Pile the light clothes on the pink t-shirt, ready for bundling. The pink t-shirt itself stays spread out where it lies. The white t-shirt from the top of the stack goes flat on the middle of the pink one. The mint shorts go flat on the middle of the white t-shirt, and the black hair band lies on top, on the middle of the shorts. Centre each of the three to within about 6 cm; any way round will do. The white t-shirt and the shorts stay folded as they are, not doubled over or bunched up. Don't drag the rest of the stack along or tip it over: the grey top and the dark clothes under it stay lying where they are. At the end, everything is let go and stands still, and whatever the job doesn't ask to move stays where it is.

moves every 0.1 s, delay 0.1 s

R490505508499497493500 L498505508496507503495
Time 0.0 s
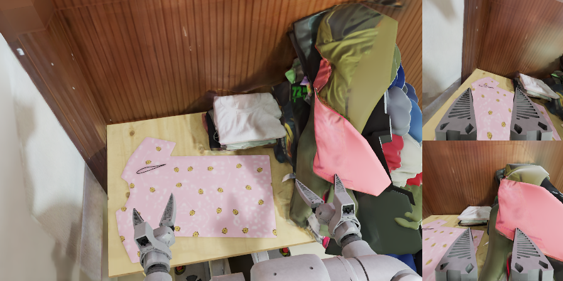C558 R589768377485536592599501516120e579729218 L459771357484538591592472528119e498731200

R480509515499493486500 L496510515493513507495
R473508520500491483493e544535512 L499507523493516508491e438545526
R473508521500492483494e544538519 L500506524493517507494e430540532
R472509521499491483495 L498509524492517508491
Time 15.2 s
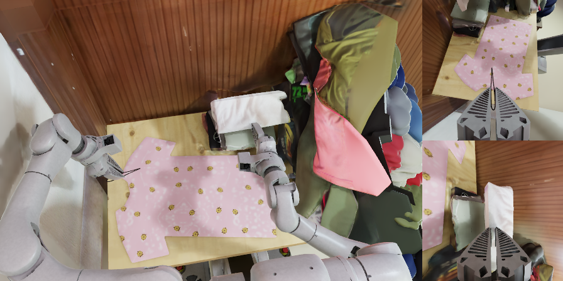C558 R542771430486534593496406534011e611768298 L428777382528596509530500405010e413672292

L497500495e501491499
L497490508
L499495505
hold
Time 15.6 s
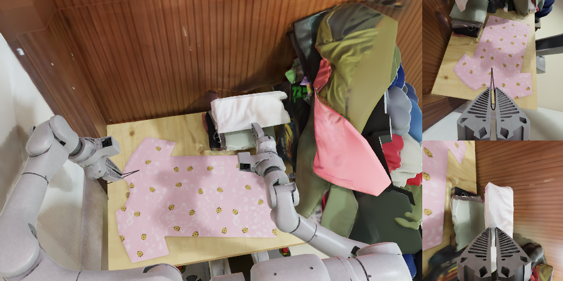C558 R542771430486534593496406534011e611768298 L428777381528596509530500405010e413670292

hold
hold
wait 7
R486501494498495500491
R472502487497490499491
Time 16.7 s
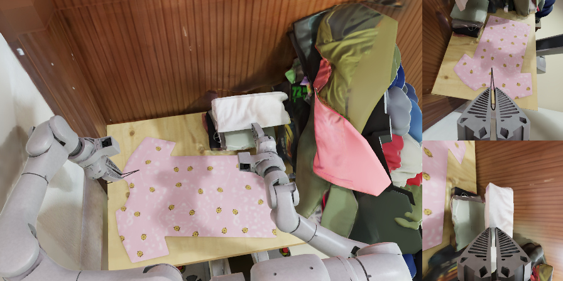C558 R541770429484535592495406534011e611768298 L428777381528596509530500405010e413670292

R465504484496488499491
R479502491498493499491
R479501491498493499491
R471502486497490499491
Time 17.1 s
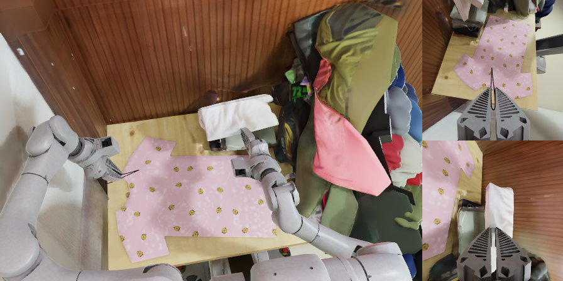C558 R530772424474538589489408537011e613767299 L428777381528596509530500405010e413670292

R465502484496488499491
R479501491497493499491
R479501491498493499491e497500503
R470503487497490499491e496500504
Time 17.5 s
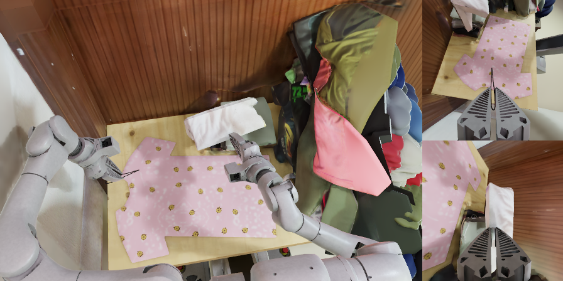C558 R520773419463542583482409538010e613767301 L428777381528596509530500405010e413670292

R466504485496488499491
R467505488496489499491
R468507490496490498491
R467510489496491497491
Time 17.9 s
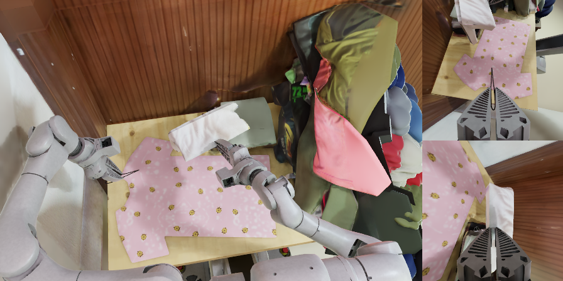C558 R506776413452548574474412540010e611766305 L428777381528596509530500405010e413670292

R467512490496491497491
R467515491495491497491
R468516492495492497491
R468516492496492497491
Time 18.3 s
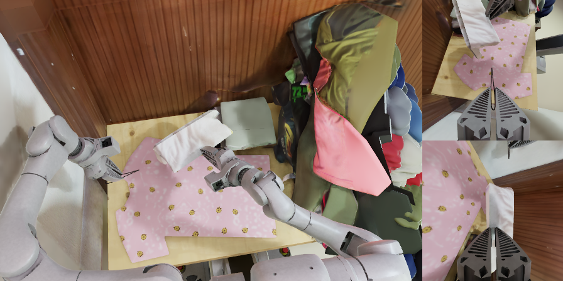C558 R494782408446554564465416542010e606766310 L428777381528596509530500405010e413670292

R468517492496492496491
R468518493495492496491
R479510497497495498491
R483511494497495498491
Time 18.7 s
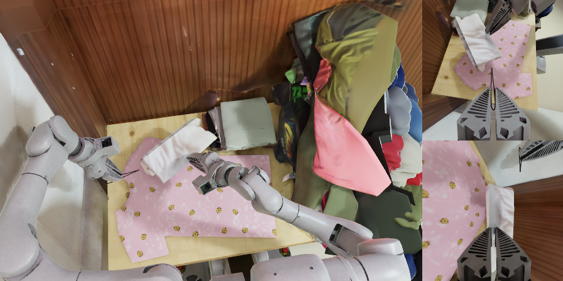C558 R483789406443560556457420543010e600765315 L428777381528596509530500405010e413670292

R479519486496493497491
R484514490497495498491
R502510487
R514512480499499500491
